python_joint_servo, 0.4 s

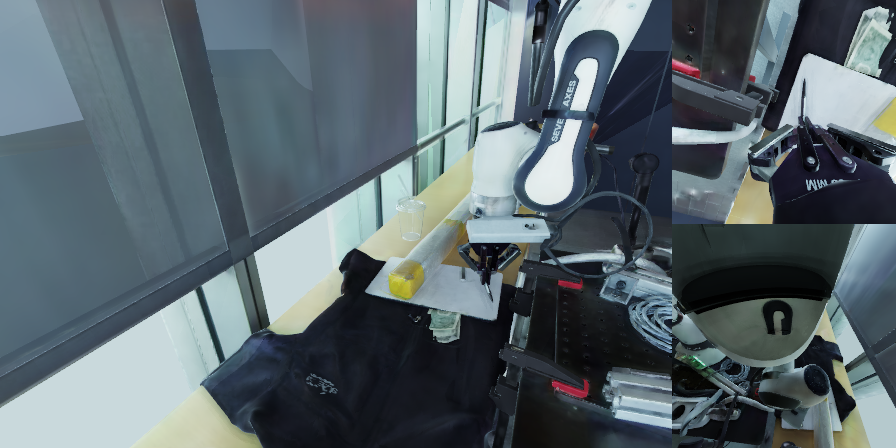R joints -25 35 4 -138 -26 172 69, 438 -126 60, -1 -1 -100, 90 44 -1, 7. Camera 318 568 515, 56 -72 -41, -81 -58 -9
arm.servo_j([-0.436, 0.616, 0.078, -2.408, -0.456, 3.008, 1.197])
arm.gripper.move(0.007)

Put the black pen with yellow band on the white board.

arm.servo_j([-0.450, 0.690, 0.075, -2.356, -0.463, 3.034, 1.171])
arm.gripper.move(0.000)
